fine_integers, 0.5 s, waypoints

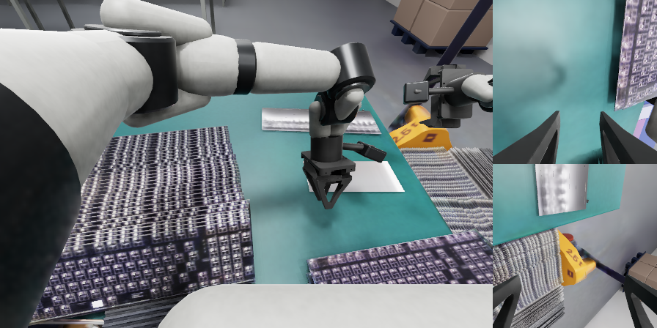R 586 -383 159, 71 0 -70, 70 0 71, 89. L 354 -102 81, -43 -9 -90, -89 -12 44, 33. Base. Camera 65 60 481, 70 -1 -72, 0 -100 1
58605,-38308,15899,17621,17541,7327,8896,35355,-10204,8060,20743,-18025,-3850,3276,0,0,0

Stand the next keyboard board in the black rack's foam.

58610,-38230,15825,17580,17583,7270,9000,28841,-10956,6470,18792,-15776,-6607,3252,-1,0,1
